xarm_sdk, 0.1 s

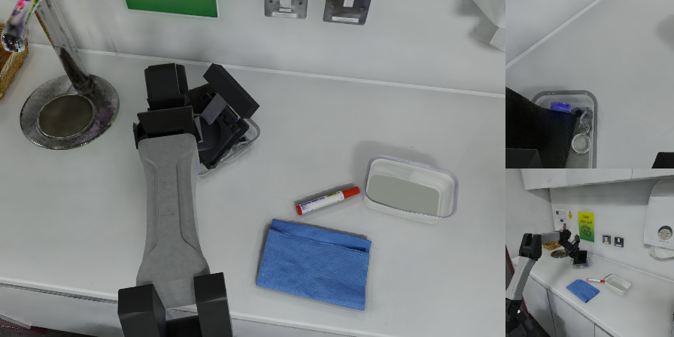R 544 153 118, 63 -32 -70, -59 -79 -16, 31. Camera 152 6 750, 49 11 -86, 21 -98 0
arm.set_servo_cartesian([543.6, 153.4, 117.8, -167.1, -43.7, -45.4])
arm.set_gripper_position(358)

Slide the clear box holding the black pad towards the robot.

arm.set_servo_cartesian([553.8, 158.4, 70.4, -169.2, -43.9, -47.4])
arm.set_gripper_position(356)
